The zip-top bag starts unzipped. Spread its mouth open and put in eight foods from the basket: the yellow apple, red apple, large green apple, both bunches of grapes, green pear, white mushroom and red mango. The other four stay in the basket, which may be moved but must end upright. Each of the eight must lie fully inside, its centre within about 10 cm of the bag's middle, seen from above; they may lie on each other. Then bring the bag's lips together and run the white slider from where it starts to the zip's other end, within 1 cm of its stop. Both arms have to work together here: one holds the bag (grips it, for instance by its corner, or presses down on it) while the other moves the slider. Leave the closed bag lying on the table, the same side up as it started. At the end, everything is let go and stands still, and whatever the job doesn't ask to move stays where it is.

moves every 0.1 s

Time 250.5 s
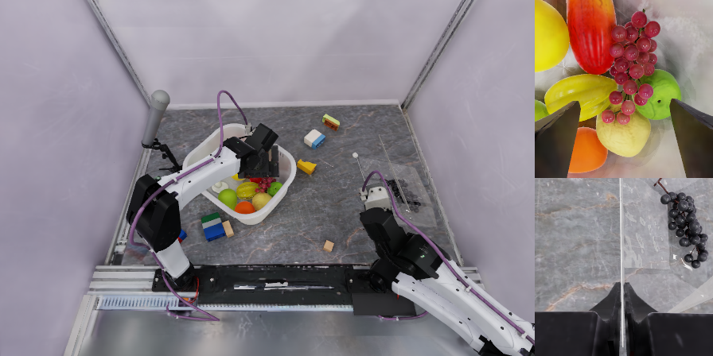C560 R577683323516555582592462507002 L489686361509587549600492496081

L507522514511490507500
L505517514510491505500
L503518512507493503500
L502515510505495501500
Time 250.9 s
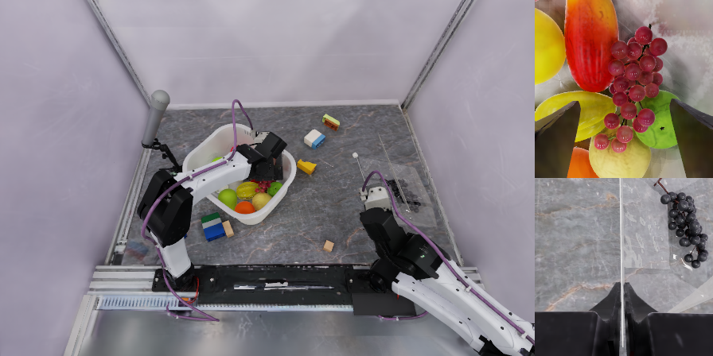C560 R577683323516555582592462508002 L490693364501584554600498501081

L502513510504496499500
L502512508503497499500
L502507506503497499500
L502506504503498499500
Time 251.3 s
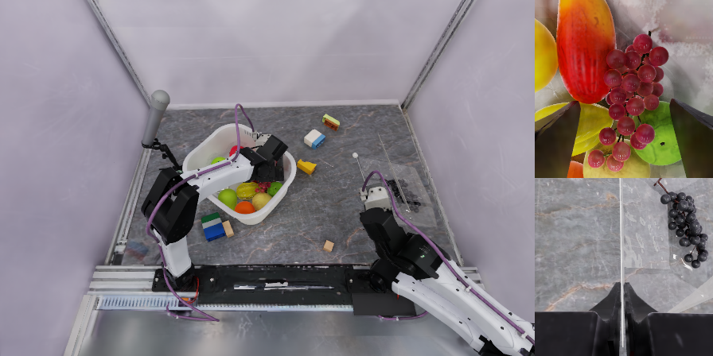C560 R577683323516555582592462508002 L491697365501583555600498502081

L501506504503498500500
L500508504502498500500
L500509505
L500509505
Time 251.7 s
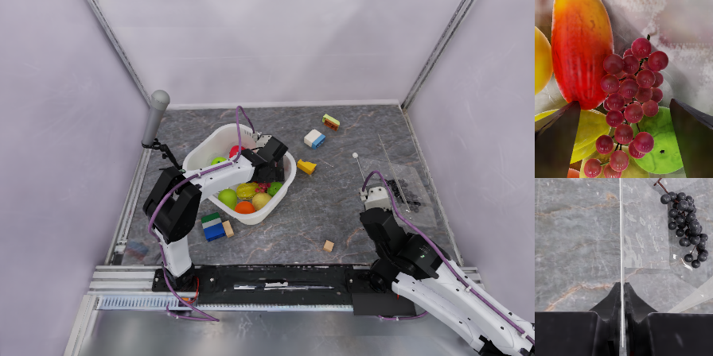C560 R577683323516555582592462508002 L492699366501583556600498502081

L499506504
L498503503
L498503503
L498503502
